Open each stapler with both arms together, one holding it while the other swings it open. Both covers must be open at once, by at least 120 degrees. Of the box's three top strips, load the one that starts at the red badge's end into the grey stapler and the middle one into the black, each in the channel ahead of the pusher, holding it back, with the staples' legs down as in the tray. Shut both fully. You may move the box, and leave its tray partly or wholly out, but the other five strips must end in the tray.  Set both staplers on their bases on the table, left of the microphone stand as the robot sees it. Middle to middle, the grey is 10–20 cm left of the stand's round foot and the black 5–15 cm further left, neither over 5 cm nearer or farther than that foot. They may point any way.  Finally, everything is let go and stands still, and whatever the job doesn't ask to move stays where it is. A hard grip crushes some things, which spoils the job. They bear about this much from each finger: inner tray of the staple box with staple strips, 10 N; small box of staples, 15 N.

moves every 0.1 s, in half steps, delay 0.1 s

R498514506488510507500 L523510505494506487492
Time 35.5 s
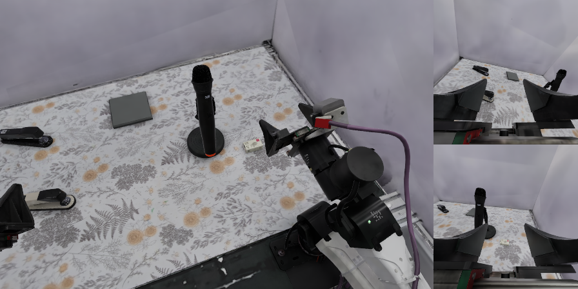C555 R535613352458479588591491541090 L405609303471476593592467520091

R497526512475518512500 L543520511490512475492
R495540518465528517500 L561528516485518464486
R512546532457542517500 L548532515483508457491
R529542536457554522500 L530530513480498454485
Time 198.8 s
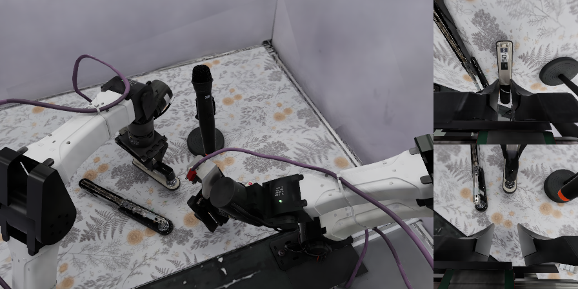C555 R491664322432557546556500583056 L458661353480597513565503576026

L494486575504560498490
L496484579508560498490
L500482562510548499490
L502498554513532499490
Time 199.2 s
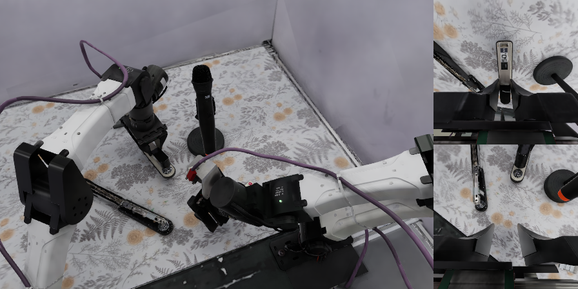C555 R491664322432557546556500583056 L457662365486597518582501558026

L502516544514520500490
L502524533513512499490
L504530527511506498490
L501522513507502500490
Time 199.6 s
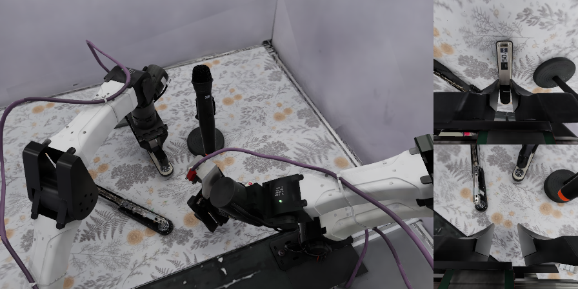C555 R491664322432557546556500583056 L456669366486597518586503551026

L500510507506502499490
L502500508507502500490
L502498508507502500490
L501498510506500499490
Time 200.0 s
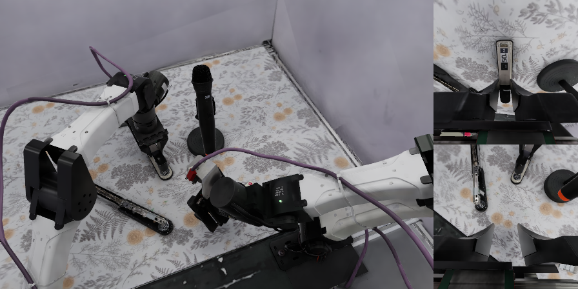C555 R491664322432557546556500583056 L456670366486597518586503551026

L502498508506500499490
L502498508
L502498508
L501498510506500499521
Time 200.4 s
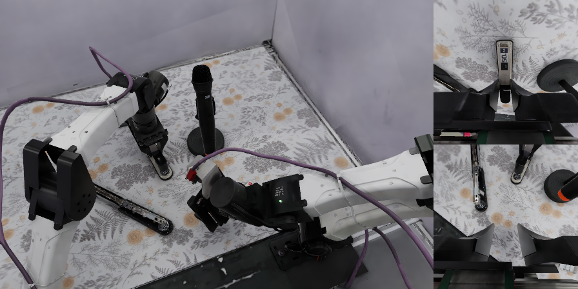C555 R491664322432557546556500583056 L456670366486597518586503551026

L502498508504500501521
L502498508504500501520
L502492508
L499492504
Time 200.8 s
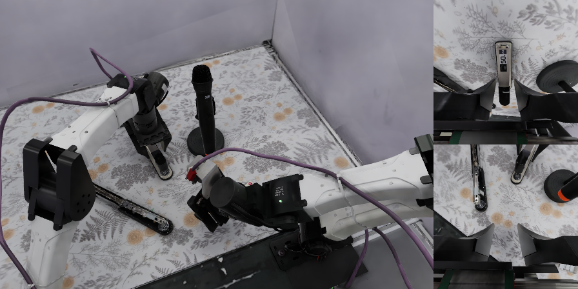C555 R491664322432557546556500583056 L456671367486597520586502551046

L499492502
L499492502
R476494486504498512500 L501468484499500502500
R448486473508496524500 L503444466495500504500
R446484474510496528500 L504440462493500503500
